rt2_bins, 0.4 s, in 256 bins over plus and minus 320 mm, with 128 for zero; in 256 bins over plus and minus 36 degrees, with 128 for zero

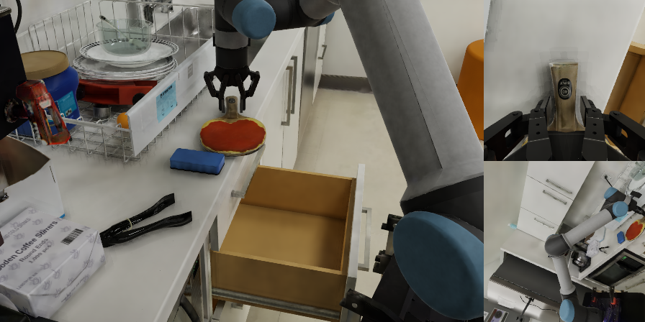R 675 -364 29, 0 0 -100, -85 -52 0, 36. Camera 111 563 556, 42 -73 -54, -87 -50 0

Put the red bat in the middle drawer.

0 108 122 155 128 128 126 255
